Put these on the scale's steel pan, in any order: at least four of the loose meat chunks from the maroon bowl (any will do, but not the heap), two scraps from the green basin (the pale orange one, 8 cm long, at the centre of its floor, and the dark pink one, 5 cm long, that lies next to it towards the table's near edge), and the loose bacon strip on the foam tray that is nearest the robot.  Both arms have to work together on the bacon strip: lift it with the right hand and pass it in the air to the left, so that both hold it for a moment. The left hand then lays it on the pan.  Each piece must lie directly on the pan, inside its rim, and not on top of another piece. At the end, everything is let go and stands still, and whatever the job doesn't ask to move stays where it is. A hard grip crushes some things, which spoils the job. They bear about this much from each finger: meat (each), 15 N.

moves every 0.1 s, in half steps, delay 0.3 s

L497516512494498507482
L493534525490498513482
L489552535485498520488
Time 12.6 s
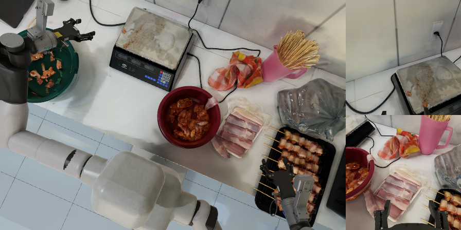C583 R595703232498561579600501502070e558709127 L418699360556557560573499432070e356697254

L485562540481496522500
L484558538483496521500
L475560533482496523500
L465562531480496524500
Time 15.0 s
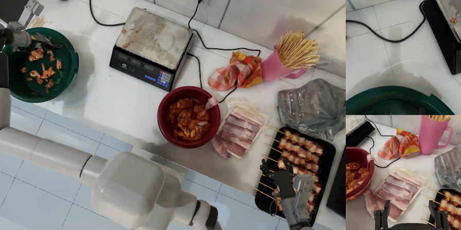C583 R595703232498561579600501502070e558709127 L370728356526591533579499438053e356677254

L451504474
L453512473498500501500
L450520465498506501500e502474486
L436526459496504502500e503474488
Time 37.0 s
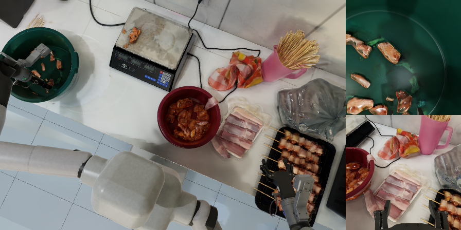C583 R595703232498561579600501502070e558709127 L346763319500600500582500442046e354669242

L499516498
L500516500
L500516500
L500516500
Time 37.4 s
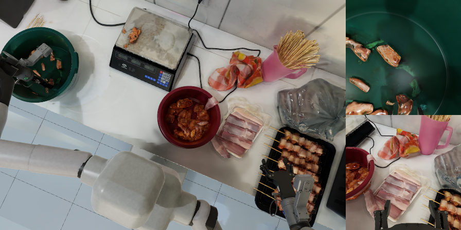C583 R595703232498561579600501502070e558709127 L346764319500600500581500442046e354670244

L500510500
L500508500
L498508501
L498510501
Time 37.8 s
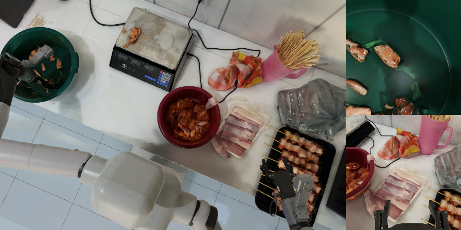C583 R595703232498561579600501502070e558709127 L346767319500600500581500442046e354671244

L500510500
L500500500
L500500500
hold
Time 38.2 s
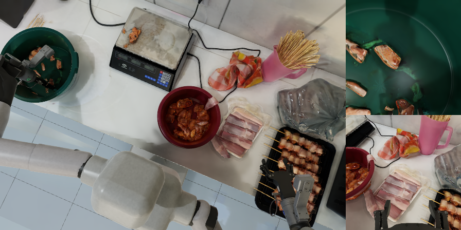C583 R595703232498561579600501502070e558709127 L346768320500600500582500442046e354671245

hold
L500500500500500500495
L500500500500500500495
L500500500500500500495
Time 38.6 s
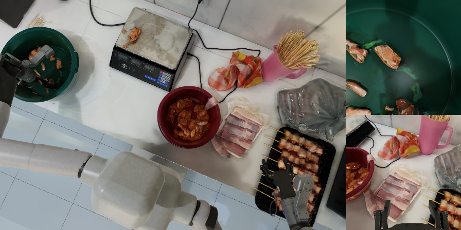C583 R595703232498561579600501502070e558709127 L346768320500600500581500442046e354672245

L500500500500500500495
L500500500500500500495
L500500500500500500495
L500500500500500500495
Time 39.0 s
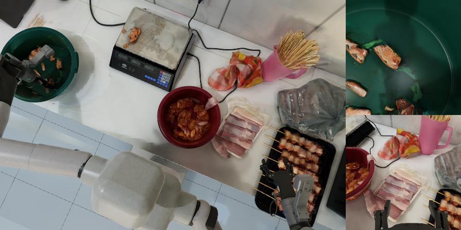C583 R595703232498561579600501502070e558709127 L346768320500600500581500442040e354672245

L500500500500500500495
L500500500500500500495
L500500500500500500495
L500500500500500500495
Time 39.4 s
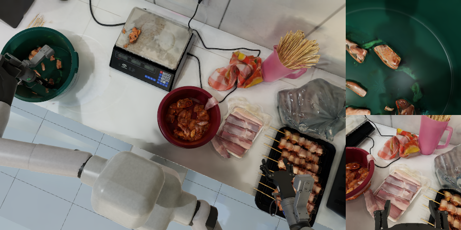C583 R595703232498561579600501502070e558709127 L346768320500600500581500442034e354672245

L500500500500500500495
L500500500500500500495
L500500500500500500495
L500500500500500500495
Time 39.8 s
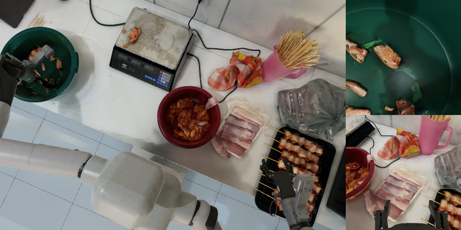C583 R595703232498561579600501502070e558709127 L346768320500600500581500442029e354672245

L500500500500500500495
L500500500500500500495
L500476500500500500507
L501452502
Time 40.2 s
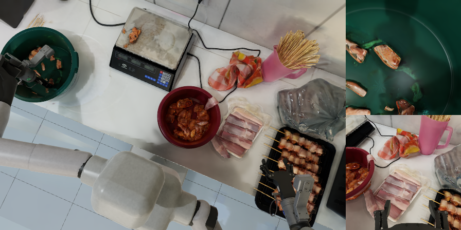C583 R595703232498561579600501502070e558709127 L346768320500600500581500442026e354671245

L512424517508498499500
L528410529514496496500
L543400542518496492500
L549400551520496491500
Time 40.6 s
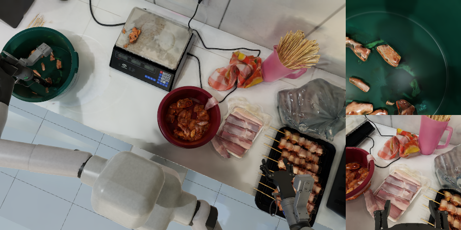C583 R595703232498561579600501502070e558709127 L346760321500600501582500443026e354669243

L556404556524498489500e504480489
L561406558526498489500e503484492
L555430546522500490500
L557452540519504489500
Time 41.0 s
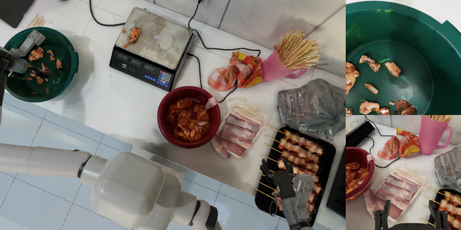C583 R595703232498561579600501502070e558709127 L354743329506599512584502446026e355667240

L558460538518506487500
L540474526514504492500
L542484525515506489500
L557490529517510484500
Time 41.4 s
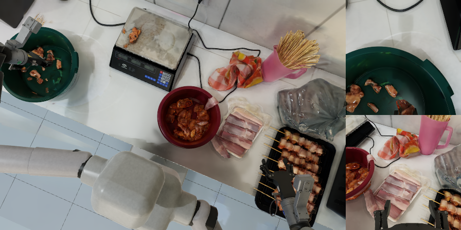C583 R595703232498561579600501502070e558709127 L366731338513595527584503446026e354667239

L561492528517512484500
L562498527519512483500
L568504529520514480500
L555508521515514485500
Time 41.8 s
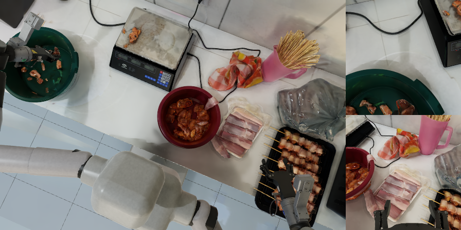C583 R595703232498561579600501502070e558709127 L377727344525589537581502441026e353671239

L555508521512514484500
L562508527515514480500
L556510523514512483500
L553510525510510487500
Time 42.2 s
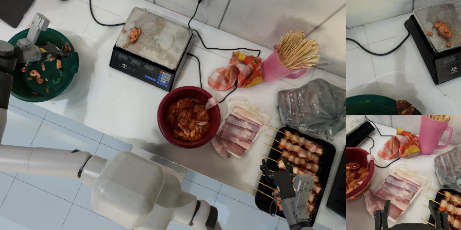C583 R595703232498561579600501502070e558709127 L389728350540580544575500433026e353674239

L561506530510512487500
L569506533510514487500
L544506520507508490500
L544504524504506494500
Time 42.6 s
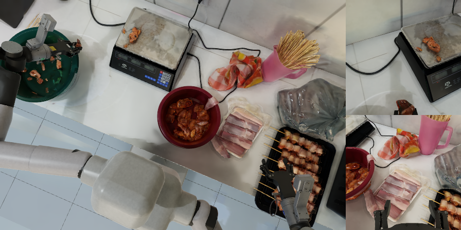C583 R595703232498561579600501502070e558709127 L401729355552571547568498427026e353678243

L551502532501506497500
L569500537502510495500
L547496527502506495500
L544496526500504500500
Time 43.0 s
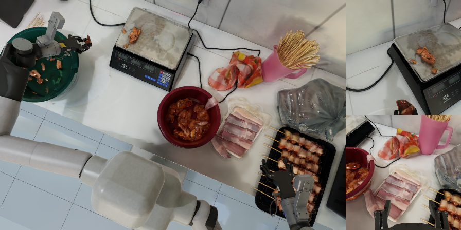C583 R595703232498561579600501502070e558709127 L411731361558568546564497423026e354682250

L553494536497504503500
L571492541496506502500
L548492529
L546490530497504503500
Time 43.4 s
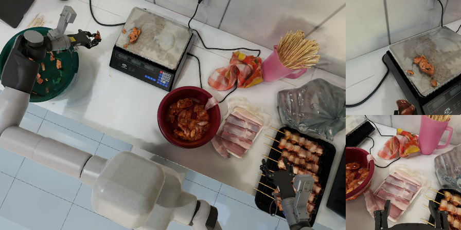C583 R595703232498561579600501502070e558709127 L421731367559568543561497421026e358688259

L550492539491502510500
L572486544491504509500
L552484529495502504500
L548488529494500507500
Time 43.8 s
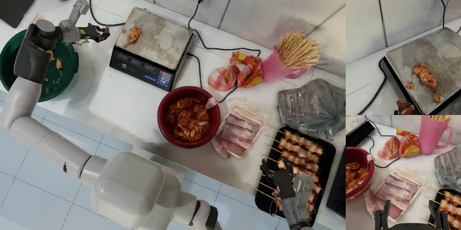C583 R595703232498561579600501502070e558709127 L429732372557572539560496420026e363694269

L550492539490500513500
L570488543489502514500
L549486531493502510500
L544490531493502510500
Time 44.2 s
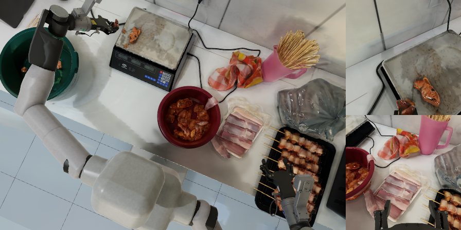C583 R595703232498561579600501502070e558709127 L440731380551579533560495420026e376695283

L548496538491500515500
L565494543489500516500
L543492527493500510500
L530514524495500509500
